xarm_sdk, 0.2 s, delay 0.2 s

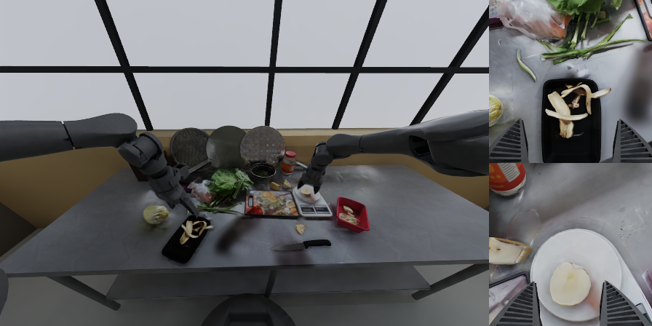R 667 -360 83, 32 -14 -94, -41 -91 0, 87. L 448 286 168, 15 -6 -99, -35 -94 0, 119. Base. Camera 53 24 672, 84 0 -54, 0 -100 0
right.set_servo_cartesian([666.7, -359.8, 83.0, -179.9, -20.3, -24.1])
right.set_gripper_position(613)
left.set_servo_cartesian([448.2, 285.5, 168.4, 179.8, -9.2, -20.2])
left.set_gripper_position(842)
base.move(0.0, 0.0, 0.0)

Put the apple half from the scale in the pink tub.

right.set_servo_cartesian([672.5, -363.8, 59.7, -180.1, -20.3, -24.2])
right.set_gripper_position(621)
left.set_servo_cartesian([448.1, 285.4, 168.2, 179.7, -9.1, -20.1])
